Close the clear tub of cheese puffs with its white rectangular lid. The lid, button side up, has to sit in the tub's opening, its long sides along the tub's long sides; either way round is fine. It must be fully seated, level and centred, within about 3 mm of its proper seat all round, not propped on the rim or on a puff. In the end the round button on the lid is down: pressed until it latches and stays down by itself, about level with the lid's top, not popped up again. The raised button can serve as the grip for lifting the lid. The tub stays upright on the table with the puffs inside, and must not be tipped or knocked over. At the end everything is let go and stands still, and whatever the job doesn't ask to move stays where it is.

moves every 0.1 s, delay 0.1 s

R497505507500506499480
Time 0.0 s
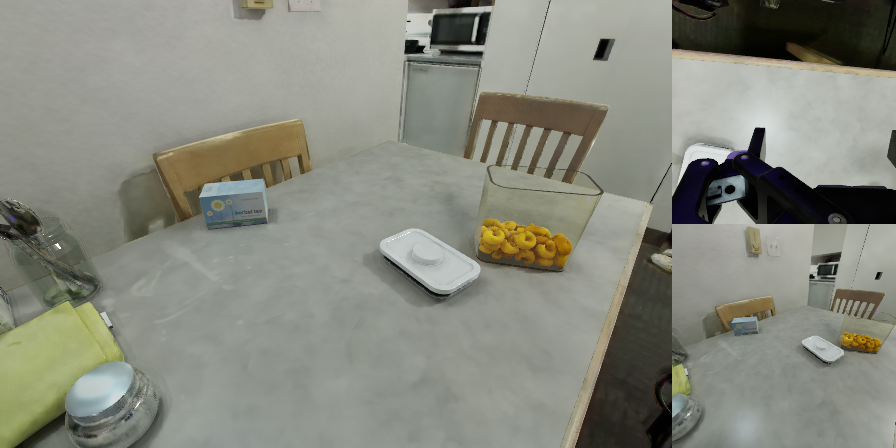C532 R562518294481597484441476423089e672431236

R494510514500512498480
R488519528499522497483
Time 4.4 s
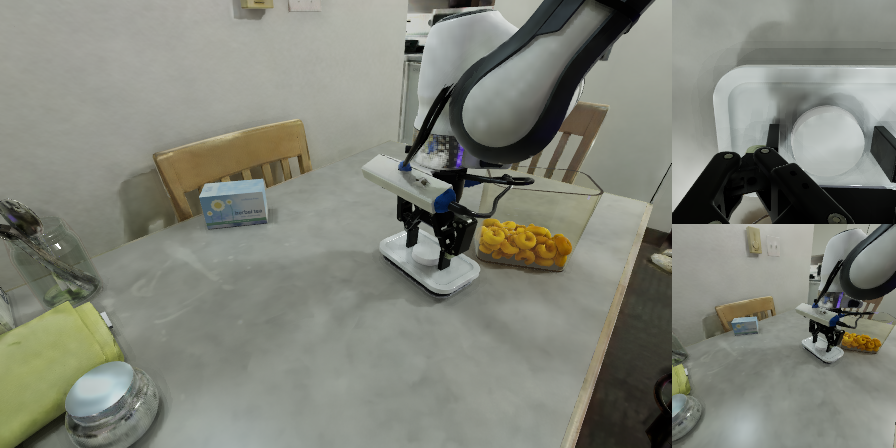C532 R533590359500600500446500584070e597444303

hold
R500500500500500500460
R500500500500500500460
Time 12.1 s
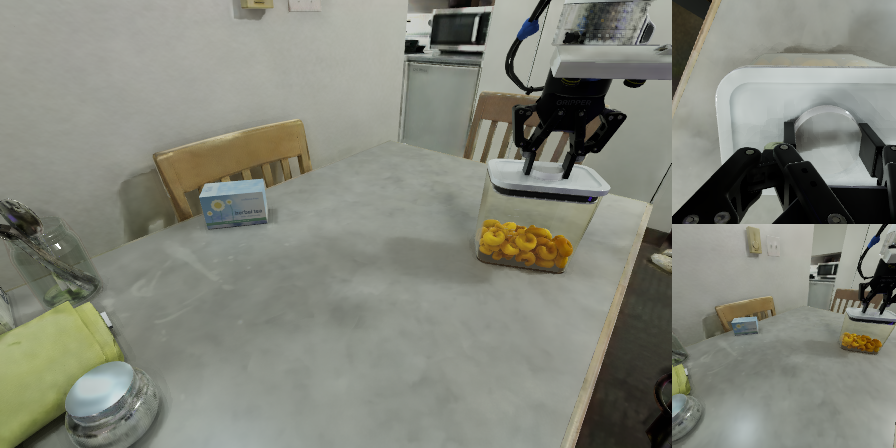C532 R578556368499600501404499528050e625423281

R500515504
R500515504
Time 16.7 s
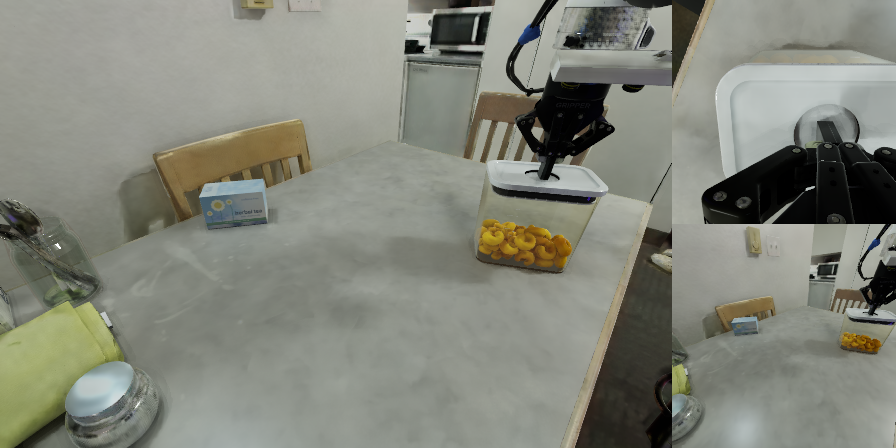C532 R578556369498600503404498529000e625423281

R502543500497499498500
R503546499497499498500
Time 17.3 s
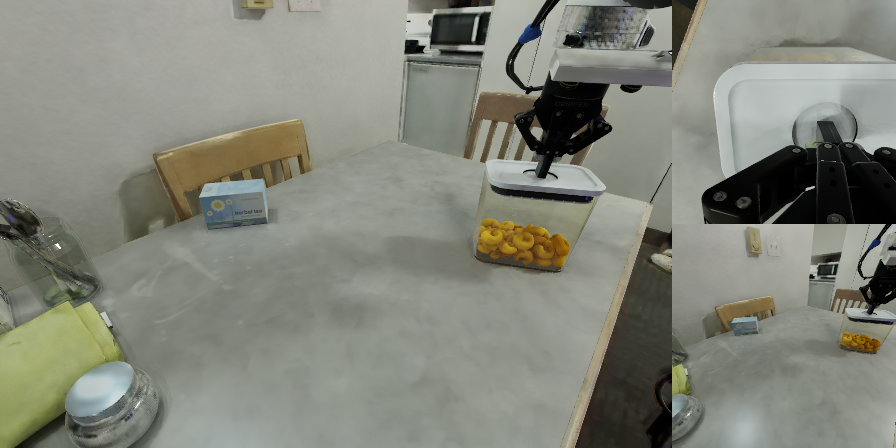C532 R577556370497600504404496529000e625423281

R500494499
R501496499
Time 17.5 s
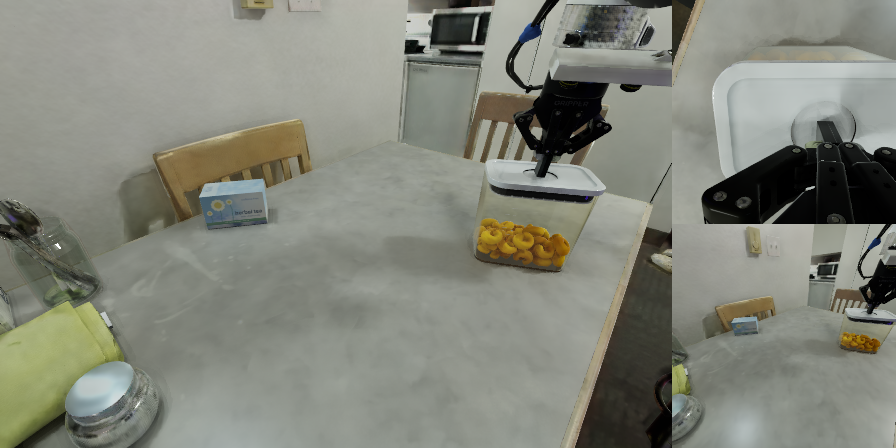C532 R577555370497600505404496529000e625423281

R502499498
R503502497
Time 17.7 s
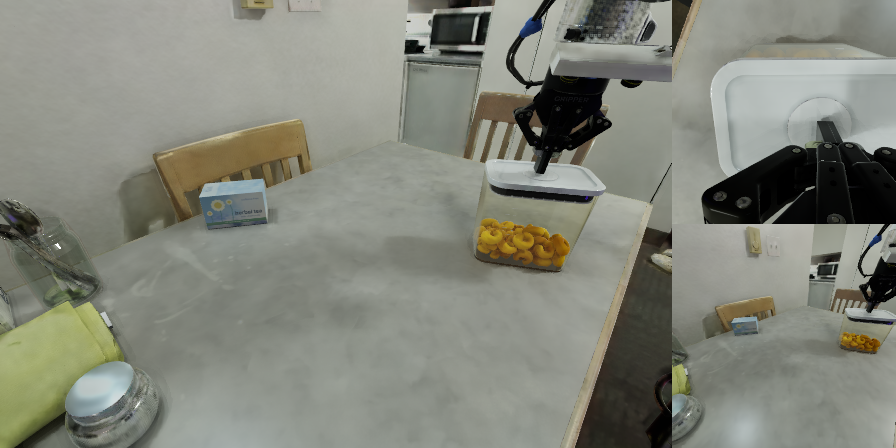C532 R577554370497600506404495529000e625423280

R503503497
R503503497
R502502497
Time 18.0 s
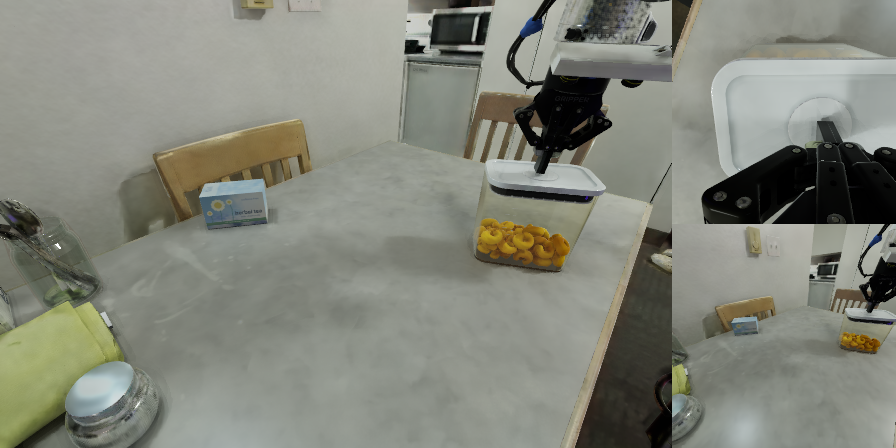C532 R577554370497600506404495529000e625423280

R502502498
hold
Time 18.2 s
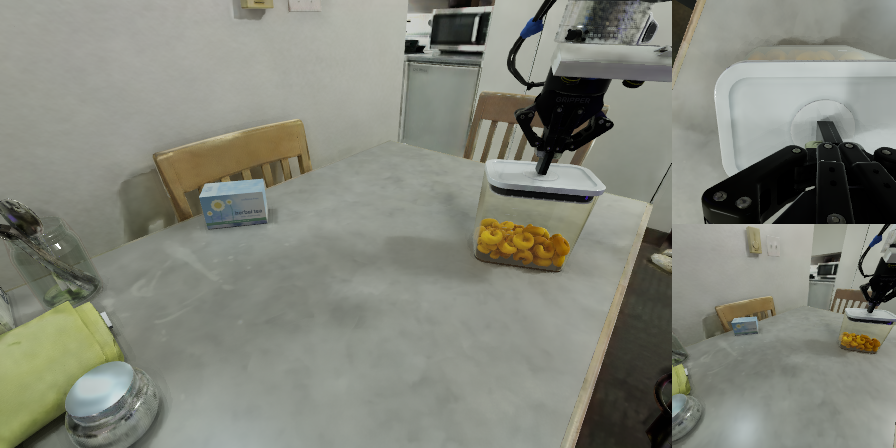C532 R577555370497600505404496529000e625423280

hold
hold
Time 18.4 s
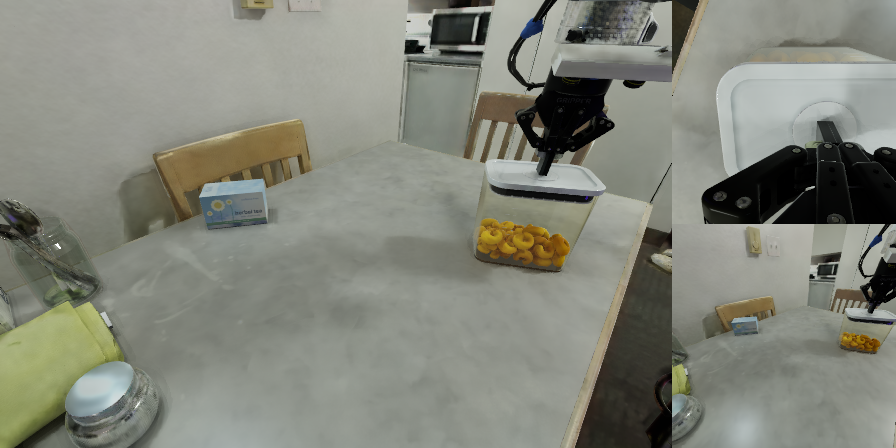C532 R578555369497600505404496529000e625423280

hold
R500480501
R499459501
R499440503501500500540
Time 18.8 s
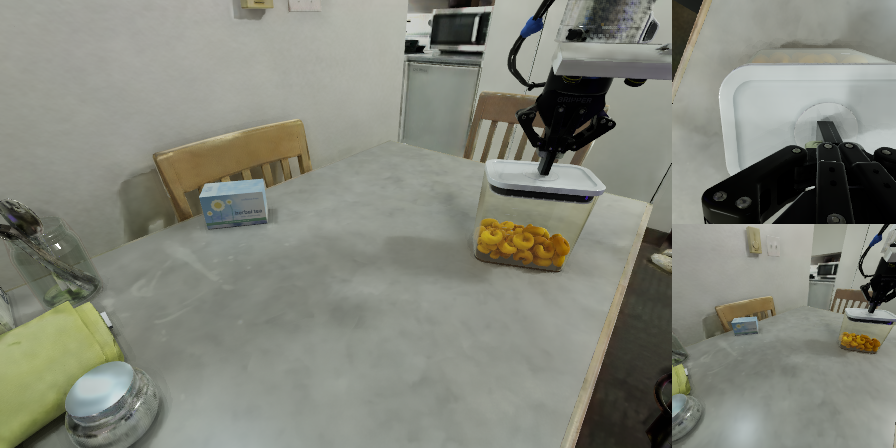C532 R578553369498600503404497529000e626422279

R498428503502500501540
R499436502502500501540
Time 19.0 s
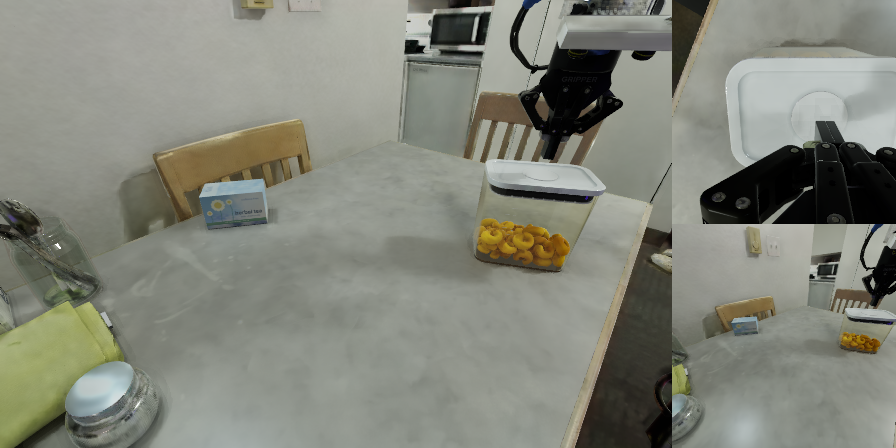C532 R577545370498600503404497529007e628421276

R500449501502500500540
R501471501501500500540
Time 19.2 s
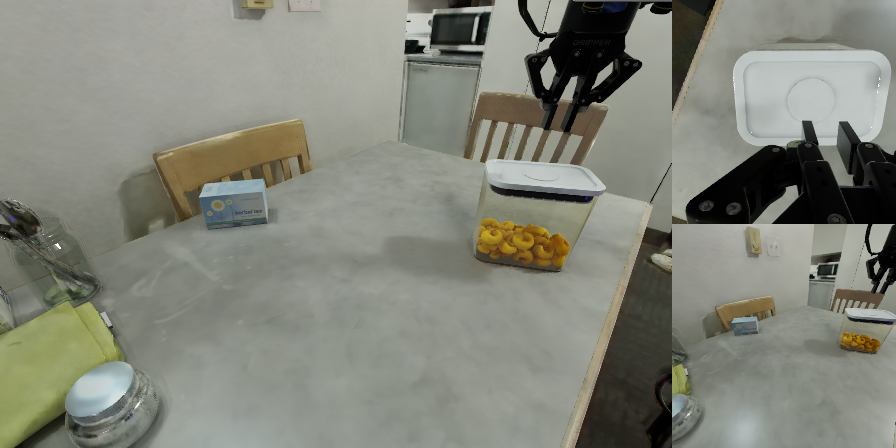C532 R577535370497600503404496529027e631420271

R500487502501500500540
R500496503501500499540
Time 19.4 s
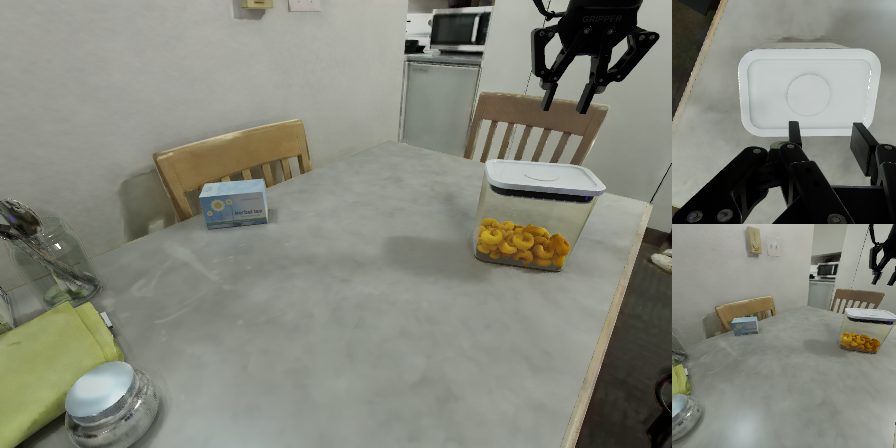C532 R577530369497600504404496529047e632420269

R500499503501500499537
R499499504501500499527
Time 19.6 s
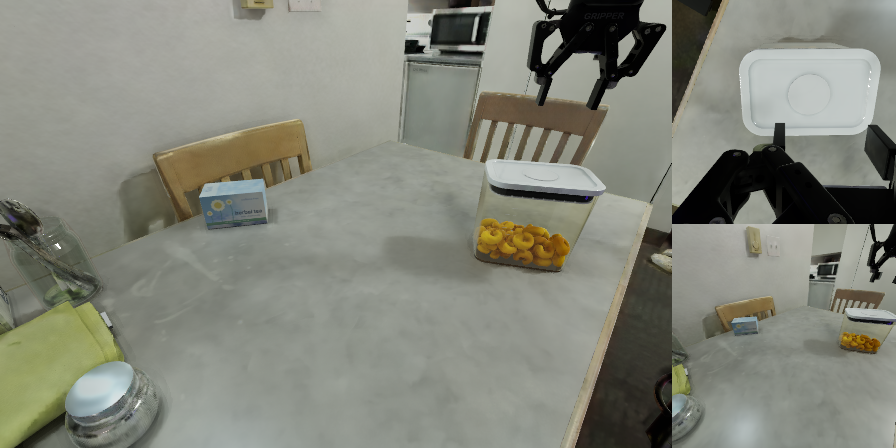C532 R578530369497600504404496529062e632420268

R499499504501500499517
R500499504501500499507
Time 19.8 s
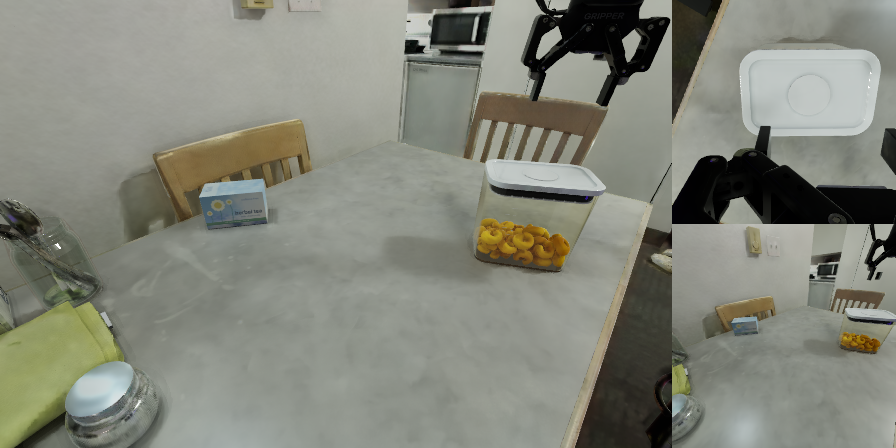C532 R578530369497600504404496529086e632420268

R499499504
R499500503
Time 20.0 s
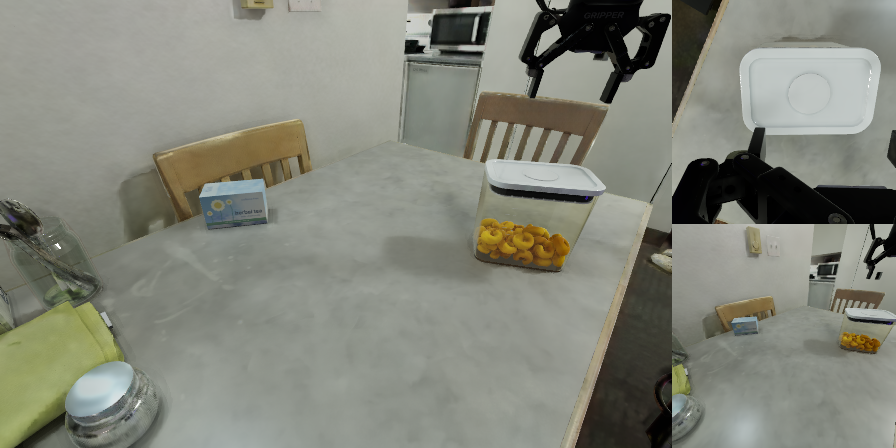C532 R578530369497600504404496529089e632420268

R499501502
R499501502
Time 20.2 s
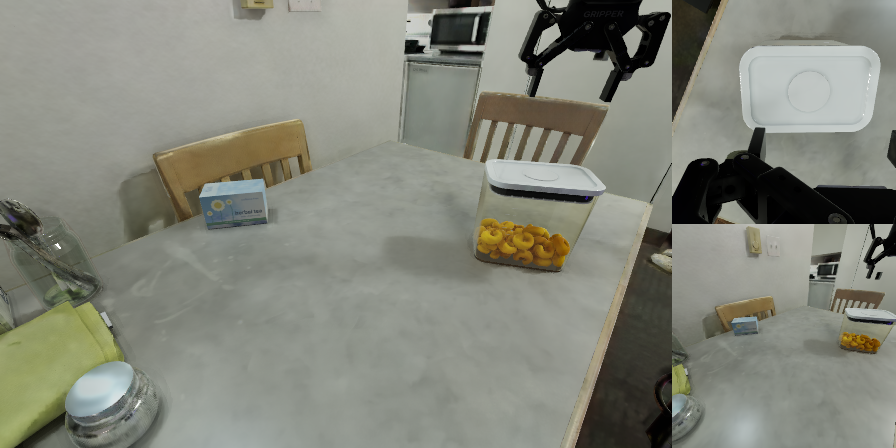C532 R578529370498600504404496529089e632420268

R499502501
hold
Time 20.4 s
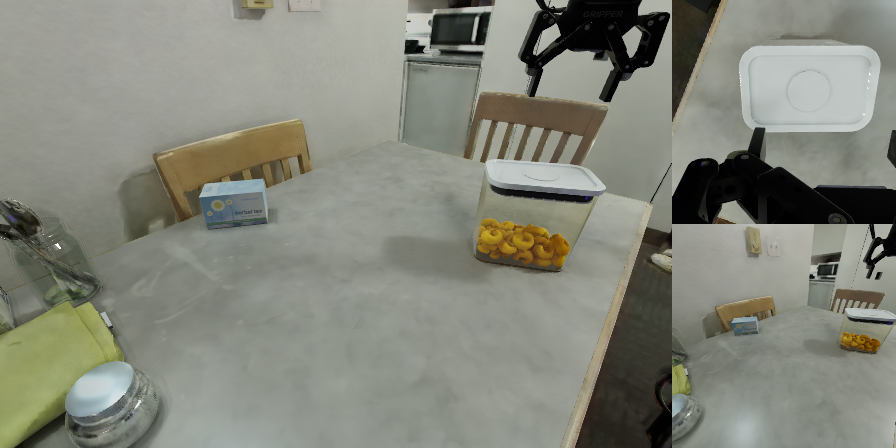C532 R577529370498600504404497529089e632420268

hold
hold
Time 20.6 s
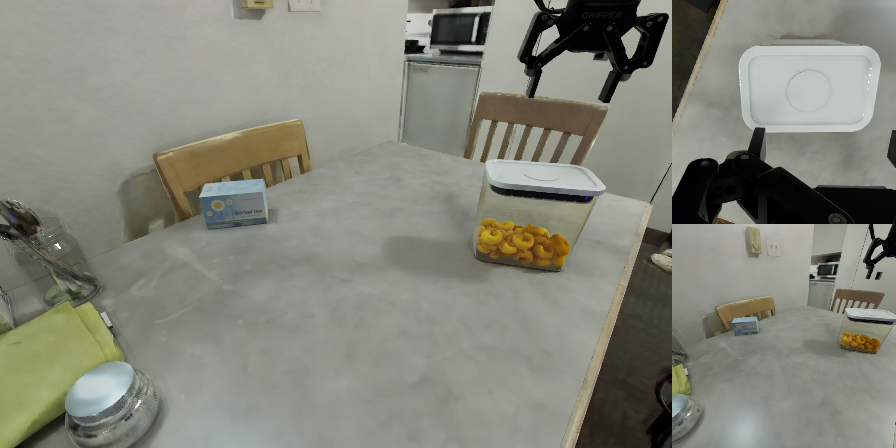C532 R577530370498600504404497529089e632420269

hold
hold
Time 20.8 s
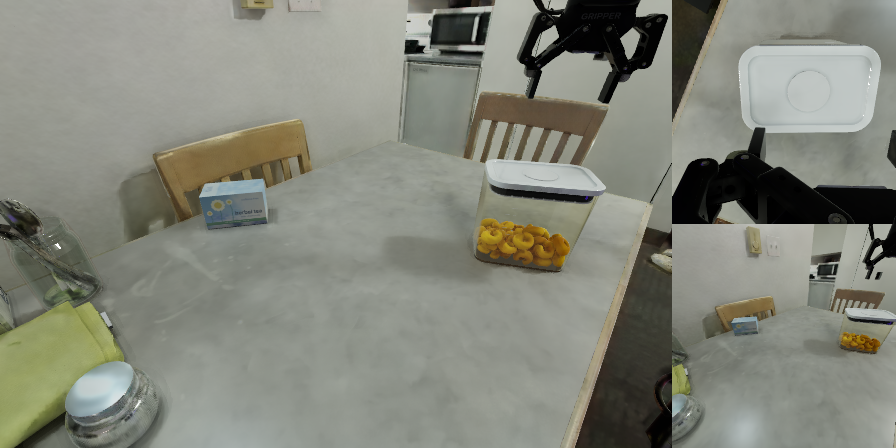C532 R577530370498600504404497529089e632420269

hold
hold
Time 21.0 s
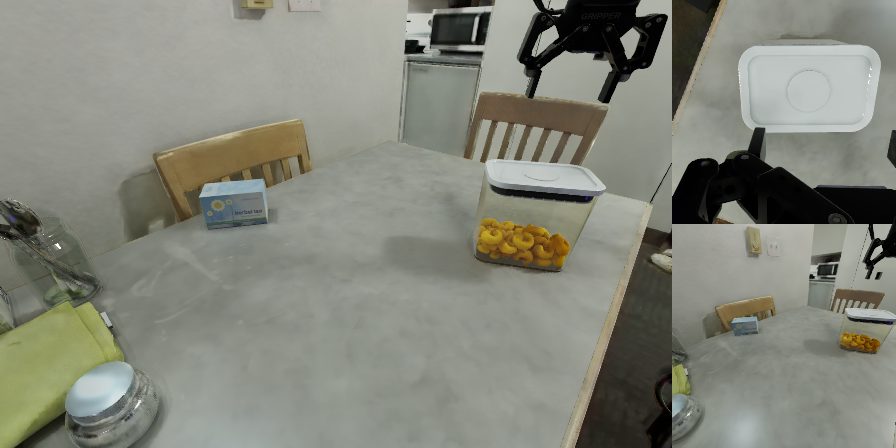C532 R577530370498600504404497529089e632420269

hold
hold
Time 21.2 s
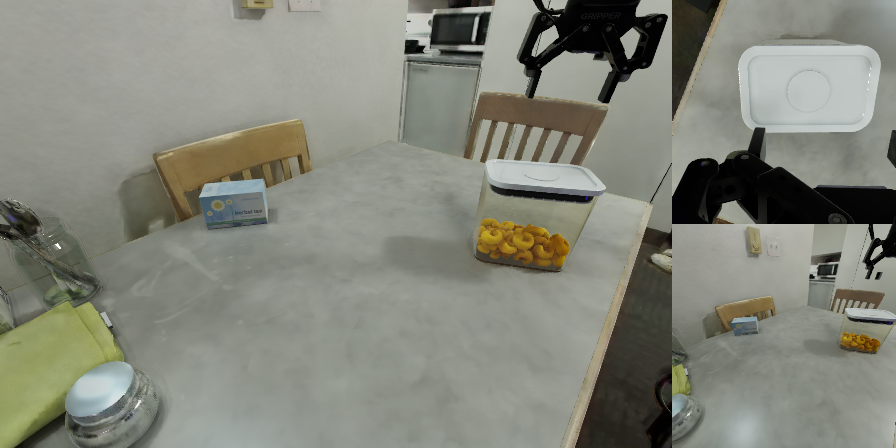C532 R577530370498600504404497529089e632420269

hold
hold
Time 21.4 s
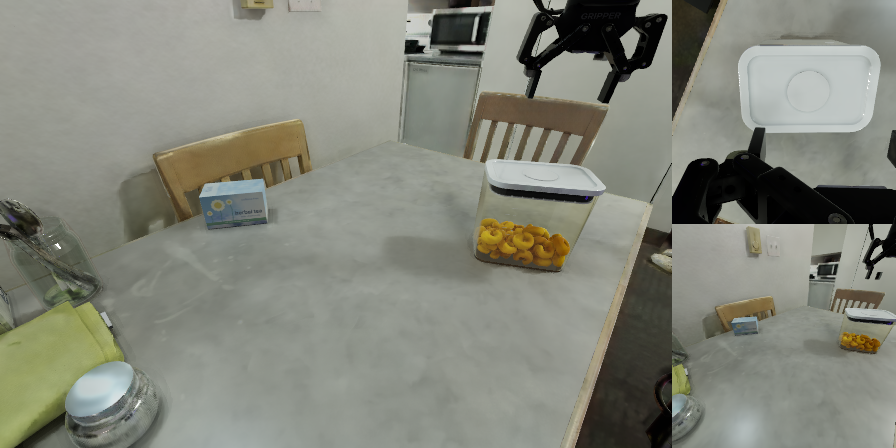C532 R577530370498600504404497529089e632420269

hold
hold
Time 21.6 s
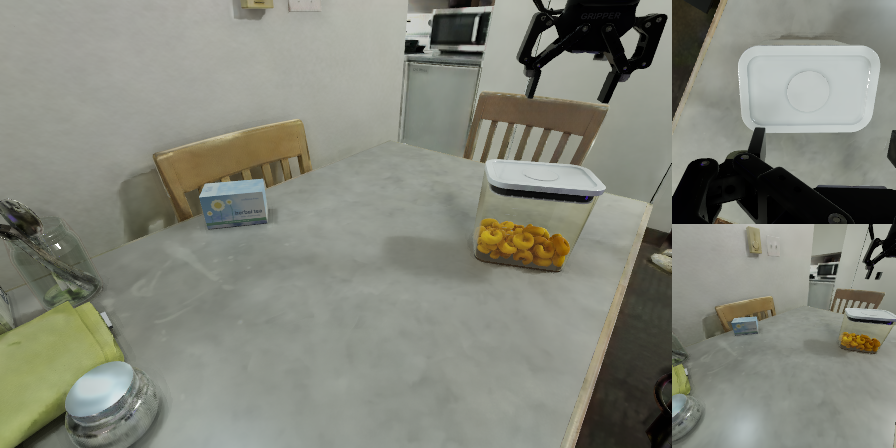C532 R577530370498600504404497529089e632420269

hold
hold
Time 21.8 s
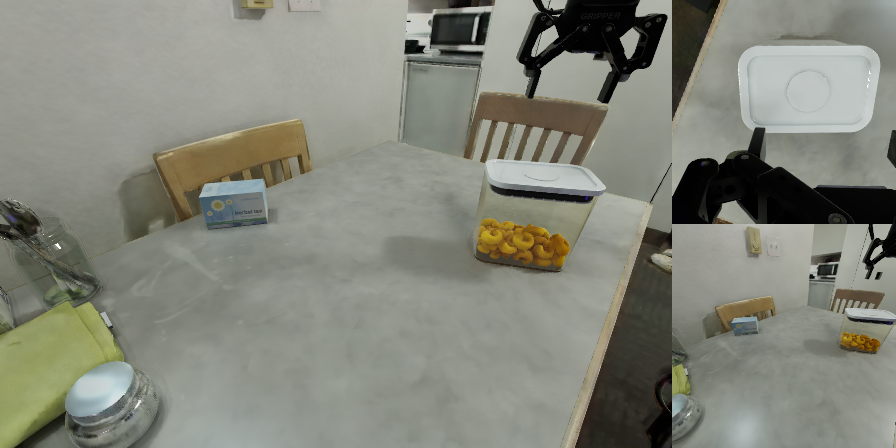C532 R577530370498600504404497529089e632420269

done
